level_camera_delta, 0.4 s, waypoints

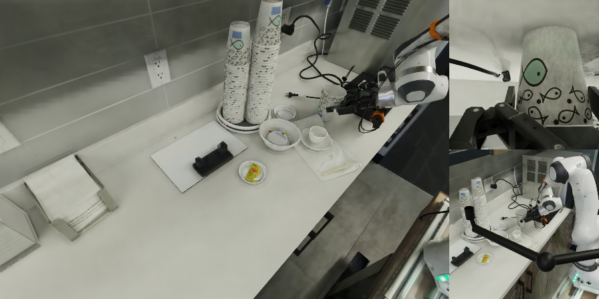R 447 554 755, -77 51 39, -46 0 -89, 80. Camera 620, 2 75 67, 100 -3 0

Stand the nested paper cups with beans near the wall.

R500463499500500500499
